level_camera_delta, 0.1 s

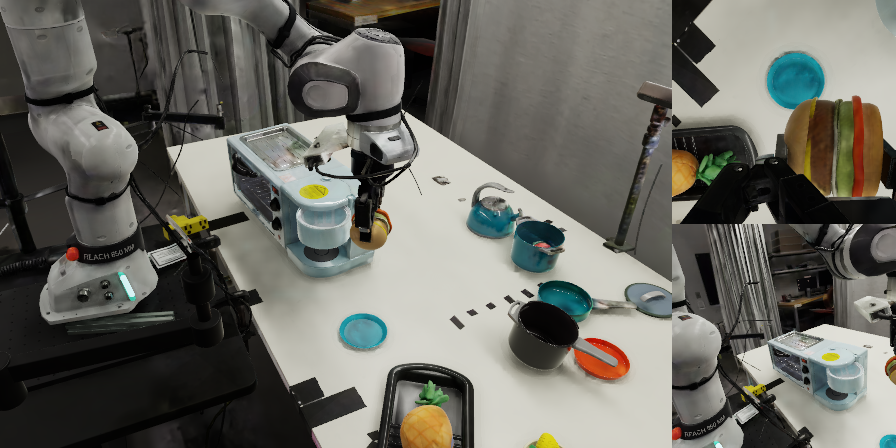R 61 550 801, 0 100 -2, 27 2 96, 61. Camera 805, 0 56 83, 100 0 0

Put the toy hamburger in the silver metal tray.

R468448557502482501460
